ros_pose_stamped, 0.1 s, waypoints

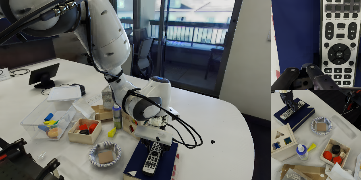R 520 -337 71, -1 0 -100, -14 99 0, 57. Camera -1 -543 642, 78 45 -44, 50 -87 -1
pose: {position: {x: 0.5202, y: -0.3365, z: 0.0711}, orientation: {x: 0.070, y: -0.998, z: 0.000, w: 0.004}}
gripper: {position: 0.0566}

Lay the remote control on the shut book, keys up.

pose: {position: {x: 0.5193, y: -0.3358, z: 0.0768}, orientation: {x: 0.068, y: -0.998, z: -0.003, w: 0.001}}
gripper: {position: 0.0749}
